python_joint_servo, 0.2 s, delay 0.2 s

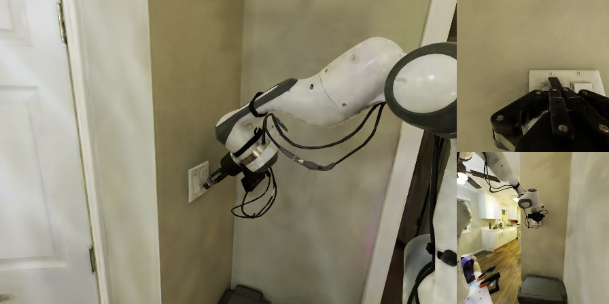R joints 33 0 -27 -129 59 163 -73, 653 70 314, 62 32 -71, -47 88 -1, 0. Camera -43 476 651, 79 -56 -26, -57 -82 3
arm.servo_j([0.577, -0.001, -0.464, -2.243, 1.036, 2.849, -1.268])
arm.gripper.move(0.000)

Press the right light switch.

arm.servo_j([0.561, -0.108, -0.469, -2.282, 0.821, 2.821, -1.092])
